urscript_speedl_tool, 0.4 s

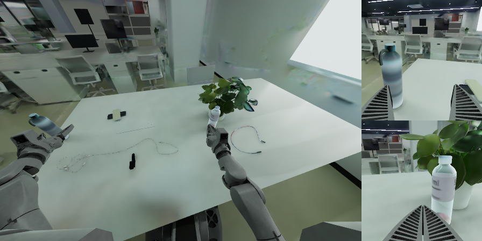R 189 505 441, -3 26 97, 100 1 3, 0. L -709 456 369, -49 26 83, 86 0 51, 119. Base. Camera 629, 0 71 70, 100 0 0

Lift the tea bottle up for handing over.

speedl(in_tool([-0.047, 0.045, 0.021, -0.06, -0.02, -0.01]), a=5) # right
rq_move(94) # right
speedl(in_tool([-0.036, -0.065, 0.059, 0.20, 0.02, -0.03]), a=5) # left
rq_move(0) # left
set_base([0.000, 0.000, 0.000])
